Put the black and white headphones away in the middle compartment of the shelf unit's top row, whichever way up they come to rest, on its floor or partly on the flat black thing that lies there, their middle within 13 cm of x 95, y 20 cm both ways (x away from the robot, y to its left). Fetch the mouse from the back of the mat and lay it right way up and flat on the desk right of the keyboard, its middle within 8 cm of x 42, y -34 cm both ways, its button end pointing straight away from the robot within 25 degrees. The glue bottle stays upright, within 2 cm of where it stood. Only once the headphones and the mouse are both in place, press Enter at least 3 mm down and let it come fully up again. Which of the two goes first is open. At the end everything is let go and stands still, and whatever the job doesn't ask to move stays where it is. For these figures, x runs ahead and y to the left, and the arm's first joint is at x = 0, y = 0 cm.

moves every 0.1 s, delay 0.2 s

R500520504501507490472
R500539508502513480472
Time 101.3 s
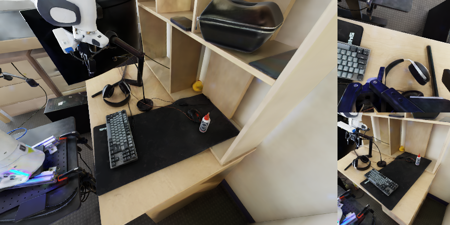C547 R397594409464593503444476579088e340497324

R496556508502519472475
R489564503501521467485
R487563499501522465495
R488559496502522465500
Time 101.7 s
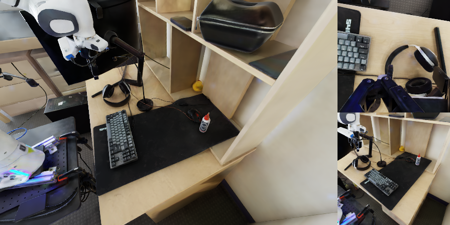C547 R400605415482598509451483585063e338497324

R490540493502516475500
R495533492502514479500
R500525494503512483500
R503526497502512483500
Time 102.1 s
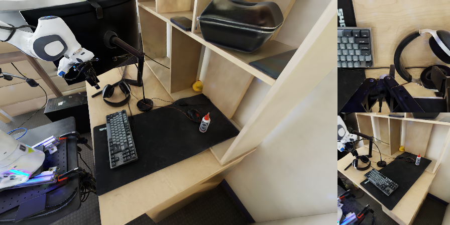C547 R397623417515598510464496593060e334497325

R499530500503512484500
R496533501502512485500
R497533504504512486500
R497536506504513484500
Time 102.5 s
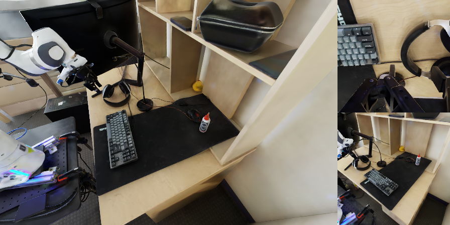C547 R397630416535593508475501597060e336498329

R501530508504512485500
R502530512504513484500
R502531514504513483500
R501527513503511485500
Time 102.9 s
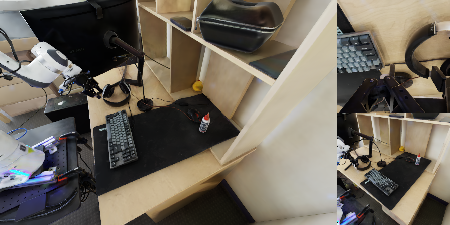C547 R396640416550587505486502599060e345500335

R499523513502508488500
R500514510502505493500
R501506507501503495500
R502500505501501497500
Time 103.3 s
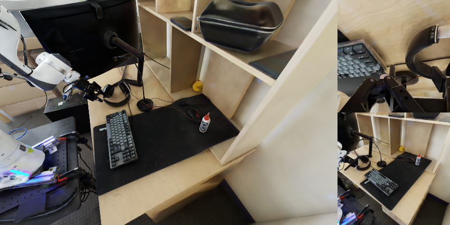C547 R396648418561579501497501600060e354505343

R503497503501500497500
R502496502
R501497501
R500498500
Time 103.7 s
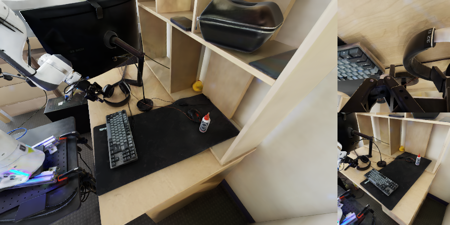C547 R396650419562578501498500600060e357506345

hold
hold
hold
hold
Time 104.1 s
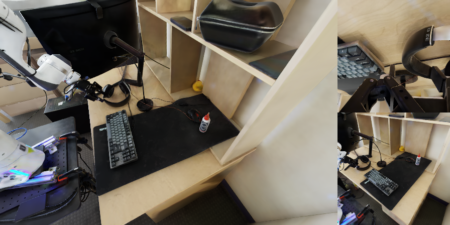C547 R396649419564577501498500600060e357506345

hold
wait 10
R506508500
R511517500500501500500
R516526499
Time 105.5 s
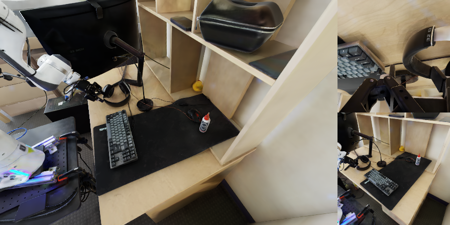C547 R397649419564577501498500600060e357507346

R517533501
R516535504500502501500
R515533507
R512529509
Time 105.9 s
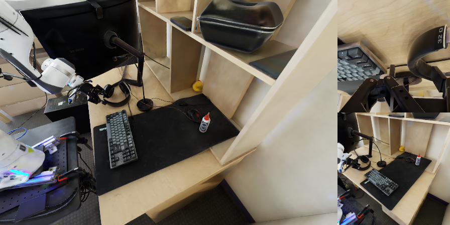C547 R400653417565576501498500600060e360508347

R508521509
R506518509
R506515508500501501500
R506514507
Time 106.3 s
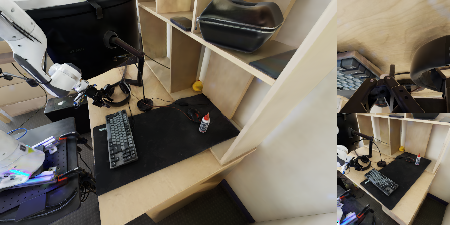C547 R405661417565576501499500600060e367513351

R506514507
R506514506
R506514506
R505513506
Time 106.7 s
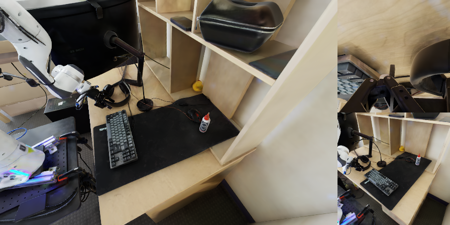C547 R406663417564577500500500600060e369515352

R504511506
R503509506
R502507506
R501506506
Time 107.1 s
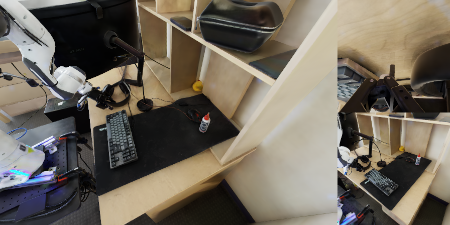C547 R407666417564577500500500600060e371517353

R501505505
R501505505
R501504503
R501502501
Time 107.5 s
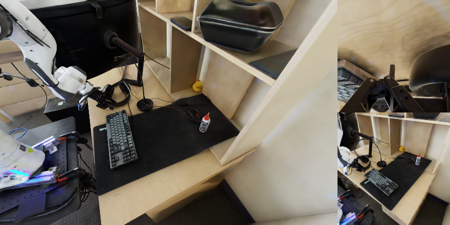C547 R407666418564577500500500600060e371518354

R500501500
hold
hold
hold
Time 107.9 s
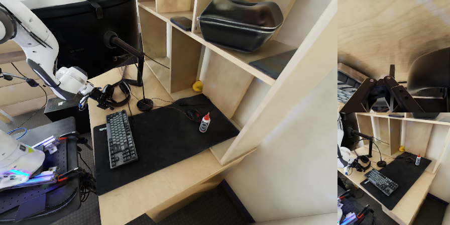C547 R408667419564577500500500600060e372519354

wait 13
R500498499500501500460
R500498499500501500460
R500499499500501500460
R499499499500501500460
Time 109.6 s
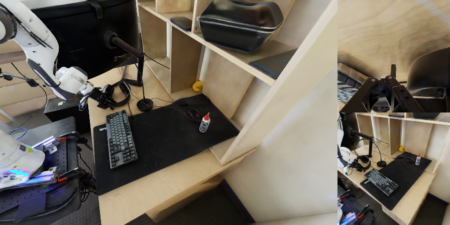C547 R408667419564577500500500600052e372519354

R499500499499501500464
R499501498499501500474
R499502497499501500479
R498502498499501501480
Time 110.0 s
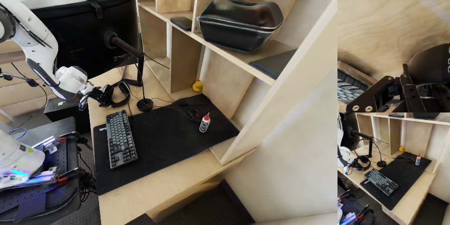C547 R408667419564577500500499600022e372518354

R498502498499501501480
R499502498
R499502498
R499502498
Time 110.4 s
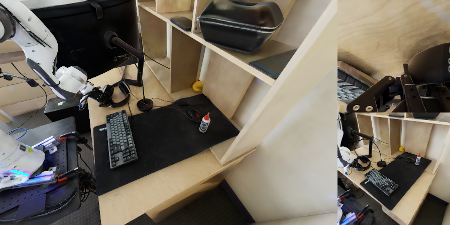C547 R408667419564576500501499600021e372518354

R500502498
R499484496501500500490
R499467494502499500490
R499448491504499500490
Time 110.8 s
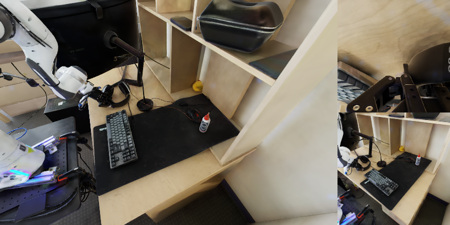C547 R408667419564577499502499600021e371518354

R500433490505498500490
R502419487505498499482
R505408486505498497482
R506400485505498495482
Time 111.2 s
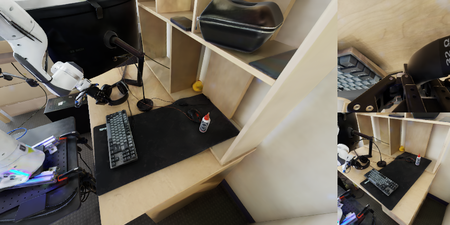C547 R407660417563578499503499600019e367513350

R506396484505498493490
R506394483505498493490
R505394482505498492490
R506394482505498492490
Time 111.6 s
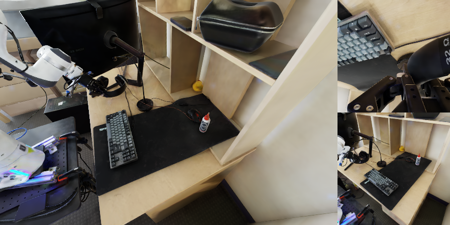C547 R408634413563578499505497600018e344500334

R506394482505497492490
R506395485506497492490
R507397486505497492490
R514402489505498492490
